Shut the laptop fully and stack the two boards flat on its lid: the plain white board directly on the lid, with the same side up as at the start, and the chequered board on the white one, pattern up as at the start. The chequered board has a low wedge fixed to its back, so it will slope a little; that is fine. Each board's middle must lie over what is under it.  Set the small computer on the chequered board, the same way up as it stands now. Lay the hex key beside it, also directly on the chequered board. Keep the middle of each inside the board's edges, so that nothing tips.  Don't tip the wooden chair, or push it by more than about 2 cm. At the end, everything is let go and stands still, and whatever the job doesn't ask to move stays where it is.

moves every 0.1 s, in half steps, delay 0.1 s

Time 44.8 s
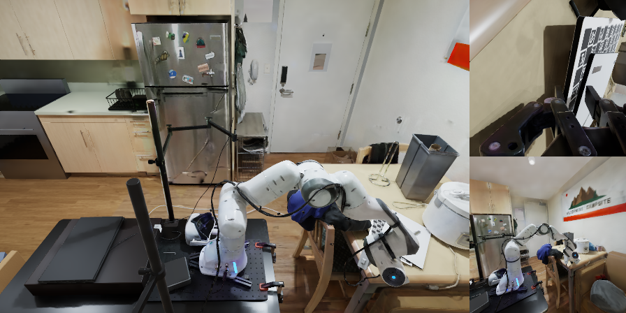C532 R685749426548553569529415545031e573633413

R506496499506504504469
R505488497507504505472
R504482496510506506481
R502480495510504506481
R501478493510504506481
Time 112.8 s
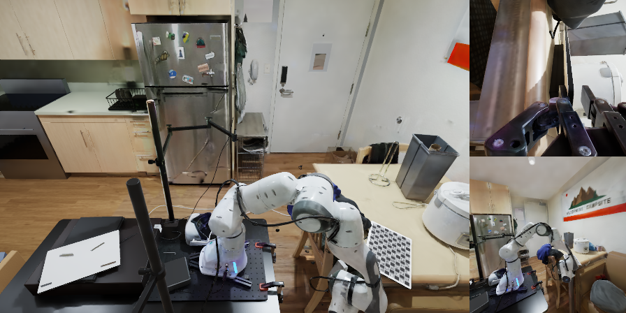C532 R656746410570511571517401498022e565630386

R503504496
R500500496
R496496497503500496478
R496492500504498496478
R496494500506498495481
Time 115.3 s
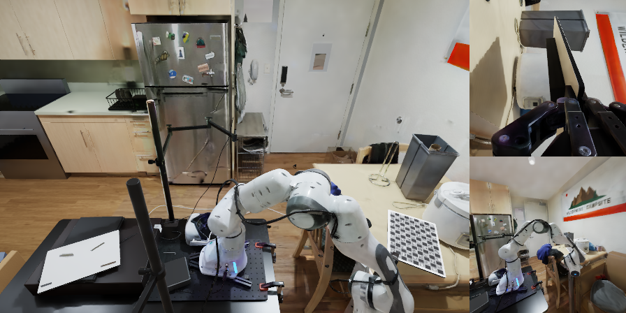C532 R669717399570496571496400498007e560623384

R478468513505494502493
R479468513504494503493
R481466512504494503493
R484468508504494503493
R489476505
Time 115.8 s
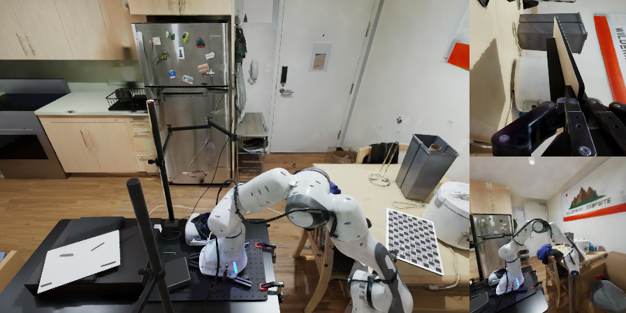C532 R668715401568495573496400496007e559622384

R492486502
R496498500
R500504500
R502508499
R504506498
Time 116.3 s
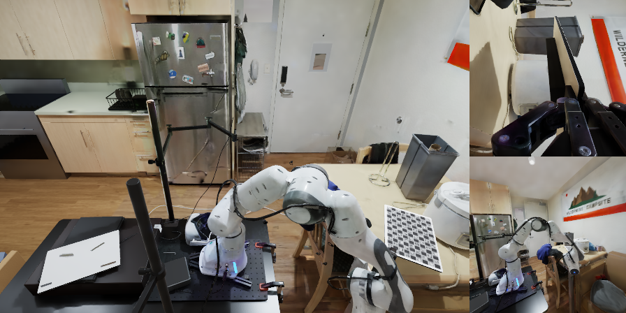C532 R666713401568495573497400496007e558619386

R504506498
R504504498
R504504498
R504504498
R504504500
R504504500
R504504500
R506498508e504502504
R509484531497494499493e502492517
R514460567496486500493e499476538
R516430613495478503493e493458562
R512398657491468504493e480436589
R499366699489462505493e460416607
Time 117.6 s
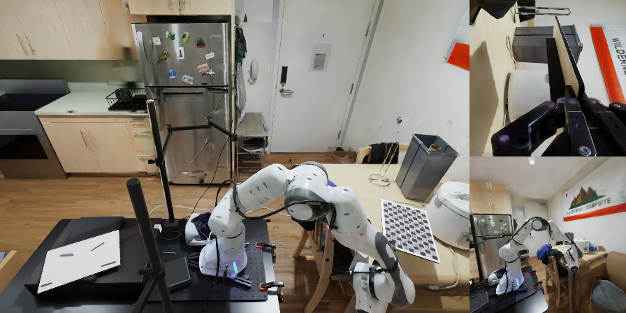C532 R668707414561495579497400496007e557617391

R483342730486458507493e438402621
R479380667486472507493e442420590
R456372679486472507493e421416589
R427358698486470507493e400412586
R393328737487462506493e374408588
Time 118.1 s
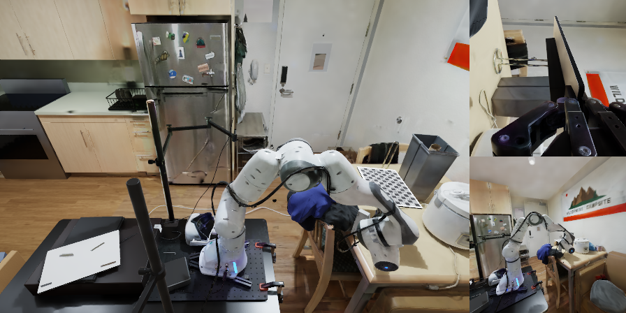C532 R666681453537499593499400500007e550605409

R412366681487474504493e391426564
R384348693488472504493e370426552
R350334692490470503493e352430534
R380376634493480504493e381448517
R346354651495476503493e362450502
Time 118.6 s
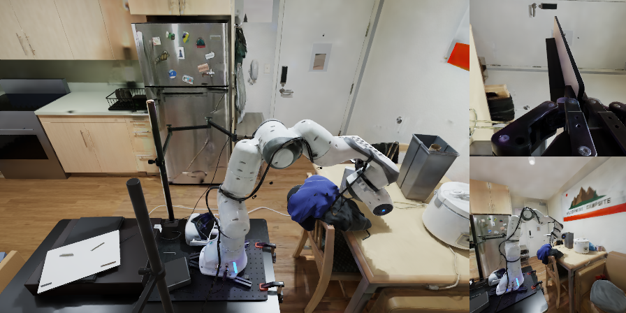C532 R645652495511504599499400504007e532594419

R311336653496472502493e351456479
R351376609498480501493e380468475
R319358611499478503493e370472456
R293348600502476504493e371482430
R340386565502484504493e399488437
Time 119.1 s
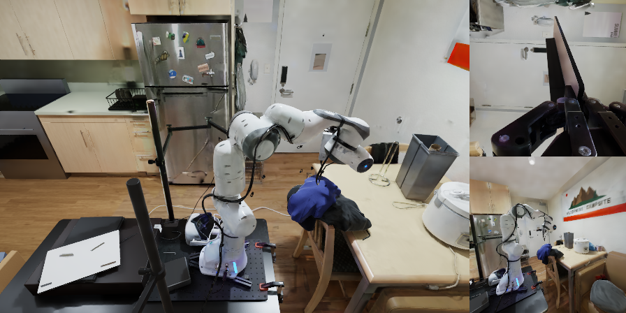C532 R613625522489503599499400503007e513588418

R317374558504480504493e400496416
R302368542508478507493e409504398
R281360532509474509493e417514380
R276358517510472511493e432522369
R293370494511474513493e449530367
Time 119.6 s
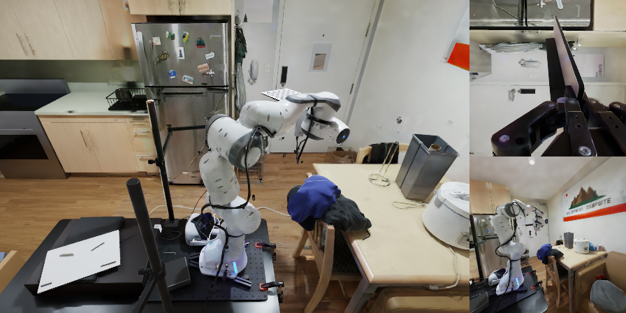C532 R569597536465498594502400498007e499588403

R325390476511478513493e468534373
R365416467509484513493e483534390
R403440468506490513493e493532410
R443462475504496509493e498524434
R476480483503502505493e501516457
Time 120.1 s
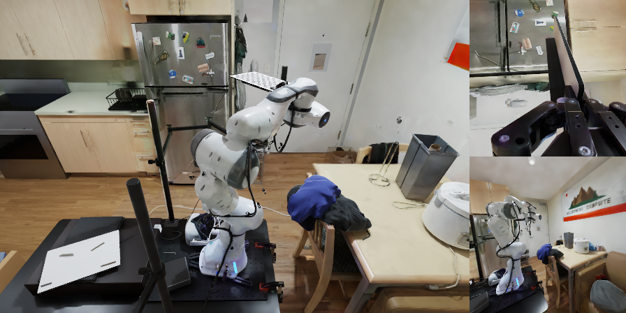C532 R545583532452491587508400494007e494591388

R499490489502506504493
R509496496500508504493
R512496496499508503493
R510494497501508502493
R507492496501506502493
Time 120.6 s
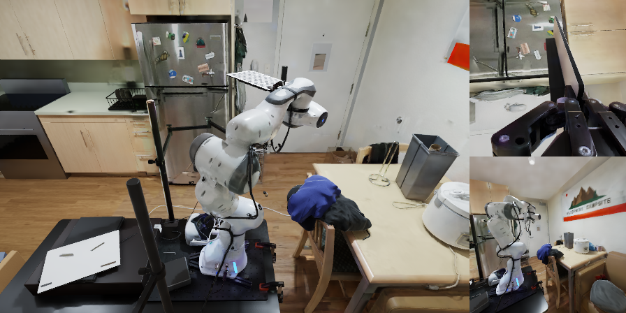C532 R545583532454491588509401495007e494593385

R504492496
R503496496
hold
hold
hold
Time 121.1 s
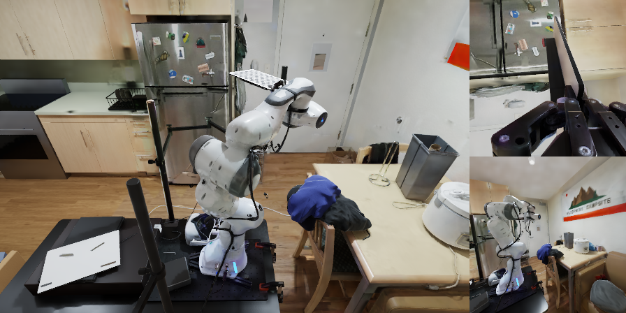C532 R545582531455490589510401494007e495593384

hold
R479492508500496500493e500500500
R420470518502486499493e500504491
R327438529504472498493e502510477
R218400523505456497493e505518462
R267412514504466500493e502516468
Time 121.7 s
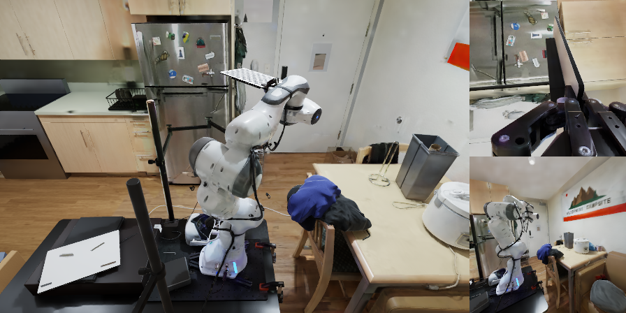C532 R519575535442491581509401495007e496595380

R208394481507458501493e507522456
R309424477505472502493e505516470
R227408433505458502493e515524459
R305432446504470503493e512516474
R212414385505454502493e524526459
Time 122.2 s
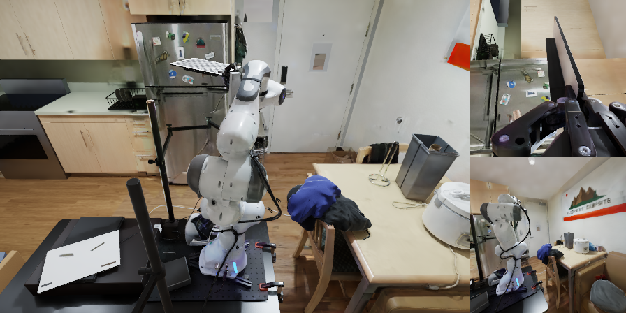C532 R475562527424490565508400495007e498599373

R294438411504468504493e517518471
R219426332505452502493e532530457
R305448374504468503493e521522471
R248444288504454503493e538534461
R329460346502468504493e527524473
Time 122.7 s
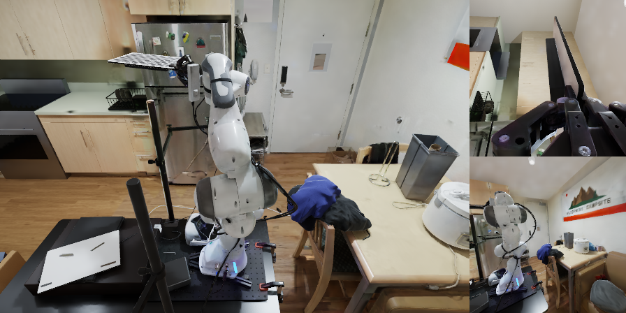C532 R424551494408490538509401494007e506606364

R292464260503456501493e544536467
R361476330501470502493e529524478
R341480255503460501493e545534473
R348492207503456501493e555542472
R386494273500466500493e539530480
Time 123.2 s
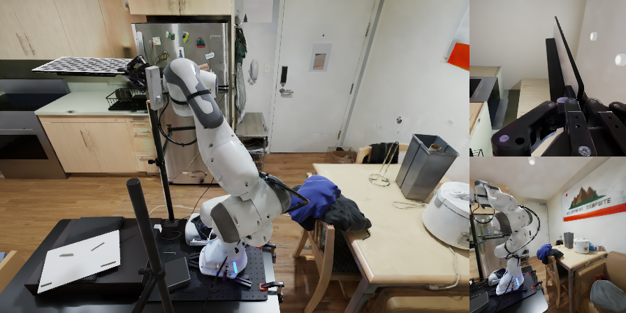C532 R395548452401491513508401494007e515613359

R407504267500468500493e542534481
R437506303500472500493e533528486
R452506352498478501493e521518492
R466502419498488501493e505506497
R478496479
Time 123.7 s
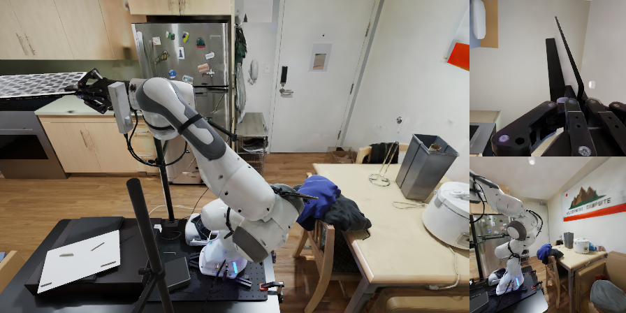C532 R384550409401493493508401493007e525619356

R481492516
R480492528496504502493
R480492528496504502493
R480492528496504502493
R481492525
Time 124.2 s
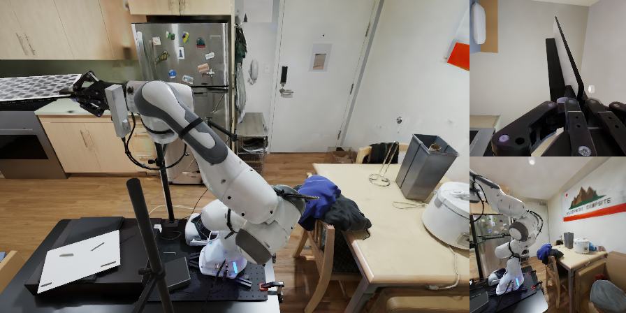C532 R383550410401492493508400495007e525620356

R484492517
R487492506
R493492499
R499494494
R502498495
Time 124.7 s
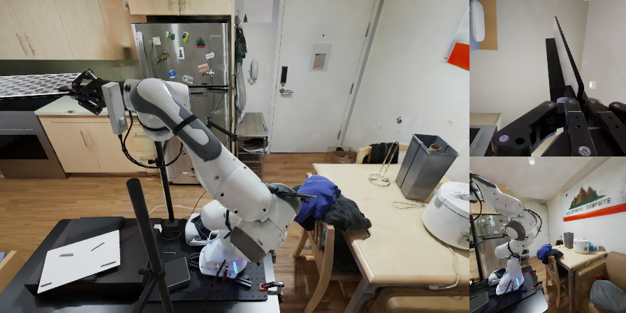C532 R381549412400492494508400495007e522619356

R503500496
R504502498
R502504499
R502504499
R502504499
R502504499
R502504499
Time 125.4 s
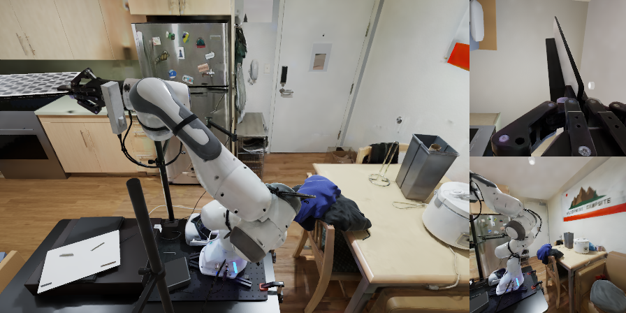C532 R381549412401492494509401494007e522618356

R502504499
R502504499
R501508502e505500502
R492520511499496498493e504494507
R479540524498494496493e501482515
R463564537498490492493e497470526
R446588548499486489493e492454538
R435610553498480487493e488442551
R426630553497476486493e482432563
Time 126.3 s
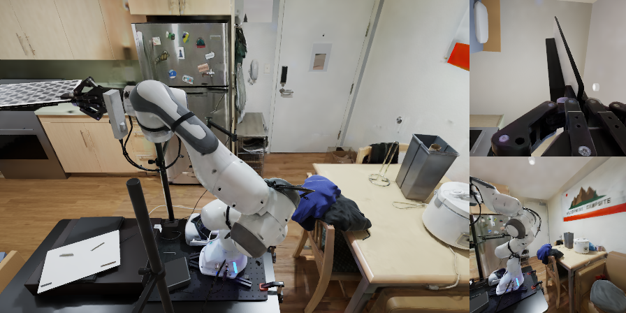C532 R375561419401495491506400495007e522614360

R421650548496472487493e478426572
R420666540495470489493e473424581
R420680529494468492493e467424590
R426690517495468494493e461424596
R435698504494468496493e455428601
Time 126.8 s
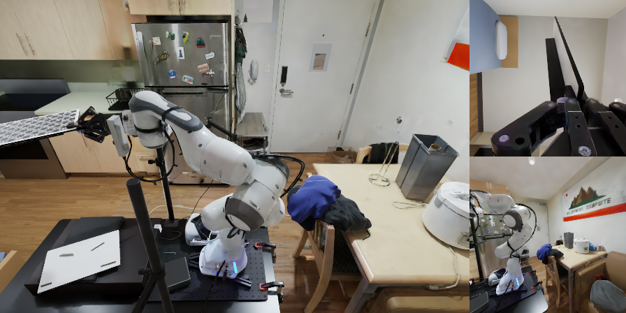C532 R361593429403502478498400498007e516602373

R444702490493470499493e447434605
R453702479493472504493e442440607
R463702467492476506493e436448608
R474696457493478508493e429456607
R486690449494482510493e425466605
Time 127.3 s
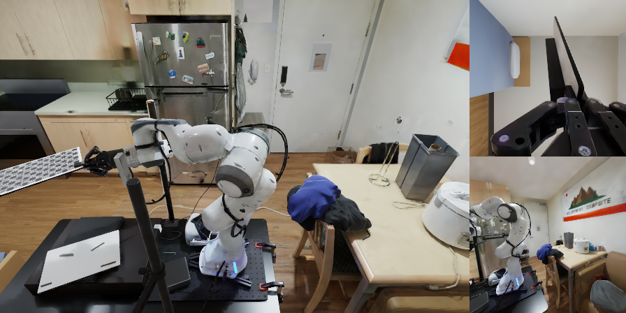C532 R352635429406503466497400501007e506591391

R499680445494486510493e423474601
R508668440494490510493e424482594
R516654438496492509493e425490587
R524638436496496511493e428496579
R528620439498496510493e432502570
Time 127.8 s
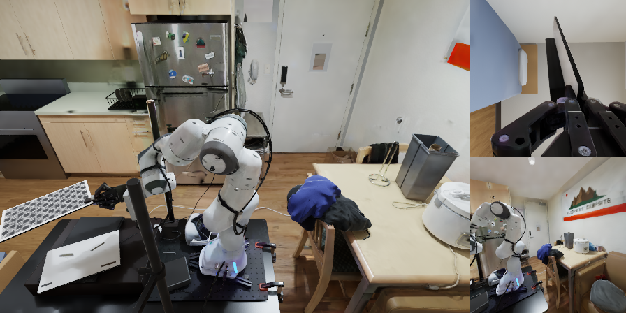C532 R354671422406502465497400501007e493587408

R531602442500498509493e441506561
R531584446500498509493e449508550
R529560452500498509493e457508539
R524538459498498510493e469506527
R518514469498496510493e481504516
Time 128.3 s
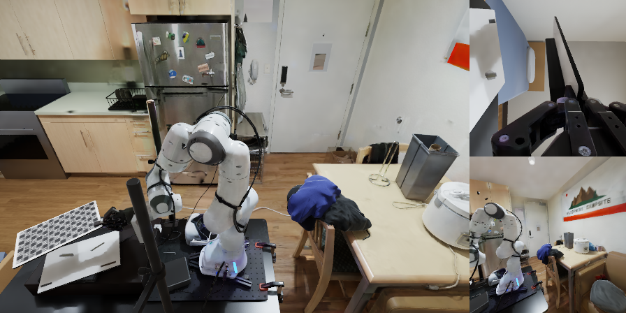C532 R359694414406505467495400498007e482588418

R511492477496496511493e494502505
R508478480496494511493
R506470481495494512493
R506468481495494512493
R505468479495494512493
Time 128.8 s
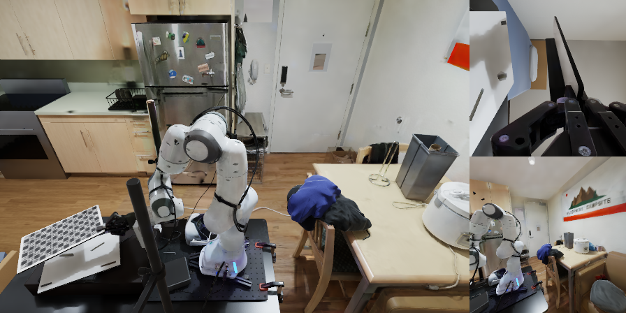C532 R360696414405505468495400498007e480589421

R505468479495494512493
R507472483496494509493
R507480487496496506493
R505486493
R505490497
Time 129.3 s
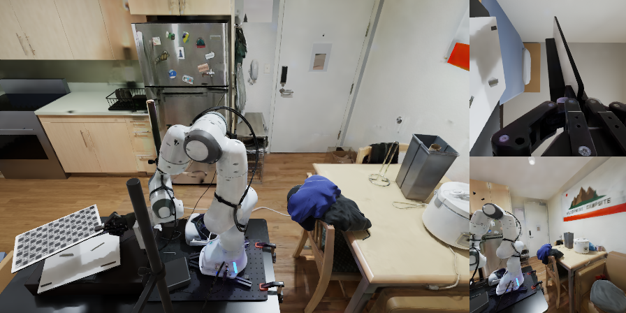C532 R360693412406500466500400500007e480589420

R504492498
R504494498
R504496498
hold
hold
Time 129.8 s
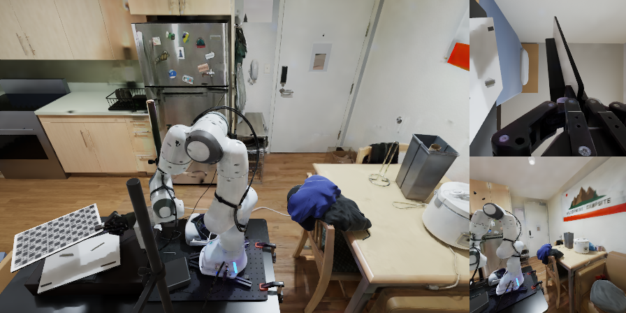C532 R360691412406500466500400500007e481589419

hold
hold
hold
hold
hold
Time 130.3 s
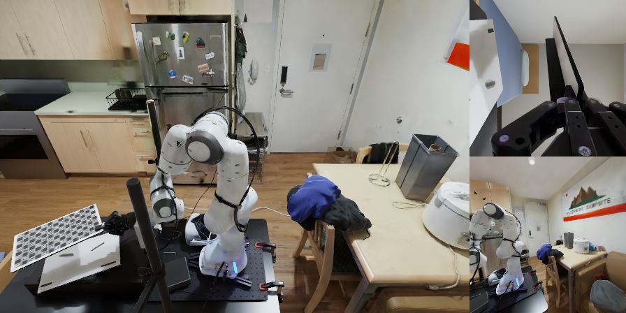C532 R361691411406500465500400501007e481589419

R496502502
R496502502
R504522503500500496493
R511540504500500491493
R519566506499502485493
R522586509497502481493
R522596509495502482493
R521600510495502482493
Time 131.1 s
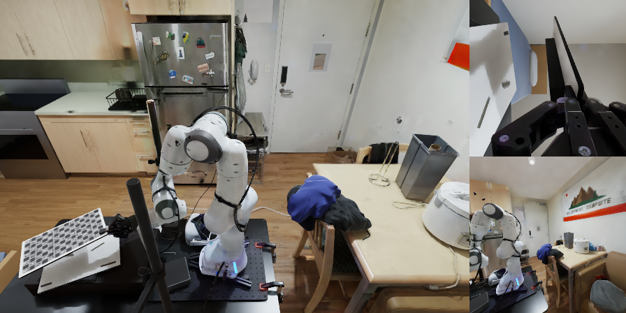C532 R365700412406507465492400502007e479589422

R513592509498502487493
R506586508500502491493
R498572505
R491562504
R486546503
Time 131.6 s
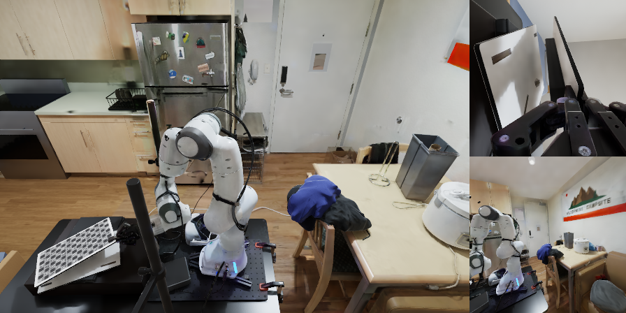C532 R368713413407513466484401504007e472592429

R486534503
R486528503504500500518
R487524502505500497518
R487526502505500493530
R489534501505500488521
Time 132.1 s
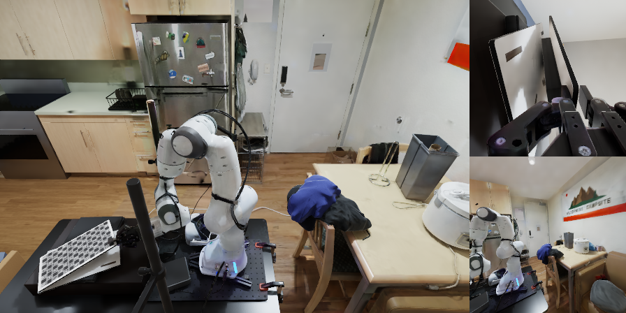C532 R366715413407514466484401504030e468594432

R490540498505500484525
R491542496504500482517
R489544492502500481517
R491544491501500479508
R496540491501500484507
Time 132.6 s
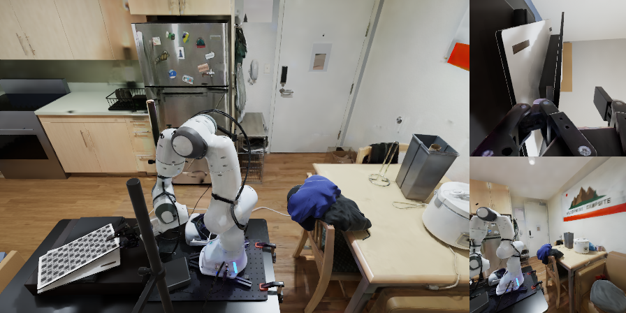C532 R365719414408521466478403502058e468594432

R501534493500500487500
R516530496504500489500
R530528501508498489500
R547526508515496490500
R561524514521496489500
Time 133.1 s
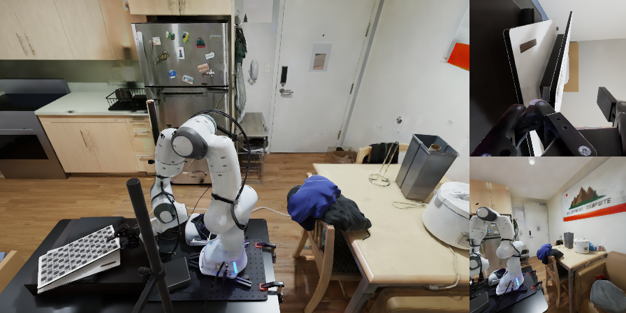C532 R366720415409523466475403500058e470593430

R563502518525496483495
R559480515526498476495
R545444509525498465489
R533416499523500457492
R522402495522506451488
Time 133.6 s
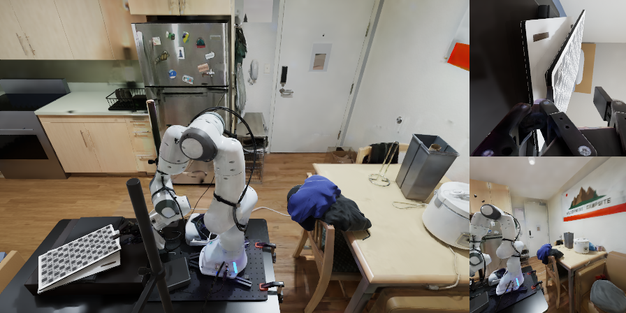C532 R373714418415543469459410488044e484589418

R513400498522512451494
R504406503520516452490
R498420505519520453494
R495442507515520459491
R493462508512518465500e521506476
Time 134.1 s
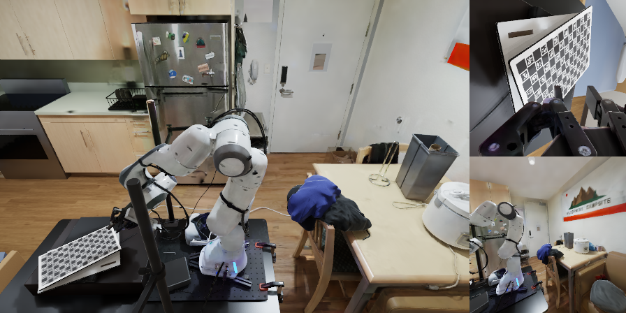C532 R372695418429568481434427483031e502588402

R495488507506512477500e503504483
R499506507504508485500
R503518510503506492500
R504524512504504494500
R504524509504502494500
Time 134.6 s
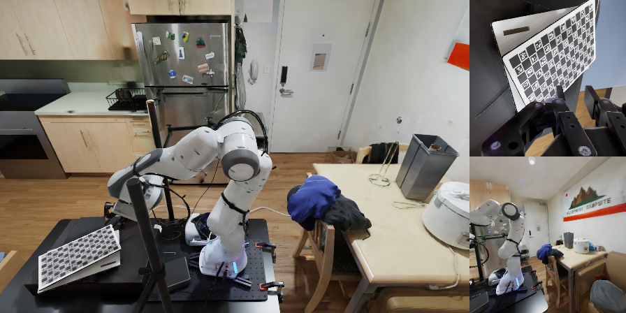C532 R371692418433573485429431485030e505588400

R504524504504500494500
R504522503
R501518502
R498512501
R498506501
